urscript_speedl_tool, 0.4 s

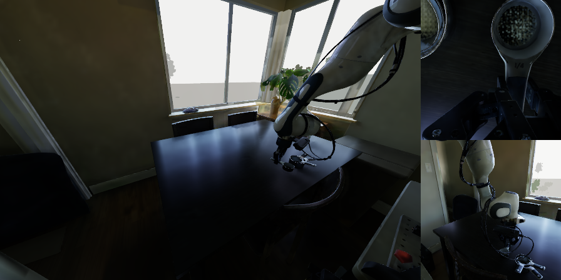R 413 462 615, -3 100 1, -77 -2 -64, 26. Camera 504, 0 46 89, 100 0 0

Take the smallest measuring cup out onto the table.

speedl(in_tool([0.000, -0.001, 0.026, 0.00, 0.00, 0.01]), a=5)
rq_move(254)
